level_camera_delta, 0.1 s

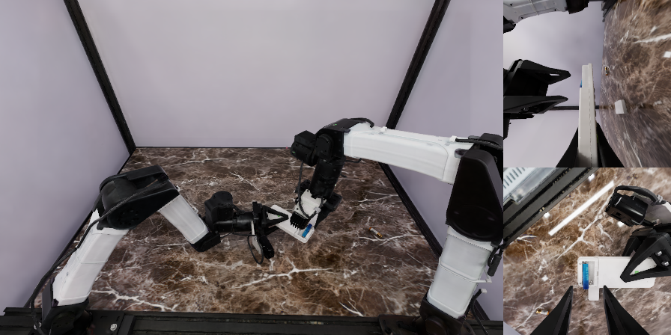R 146 512 395, -17 97 -17, -79 -3 61, 39. L 86 557 430, 100 1 6, -1 100 0, 17. Camera 657, -1 64 77, 100 1 0

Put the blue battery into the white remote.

R505505505521504482497 L500500500500500500483
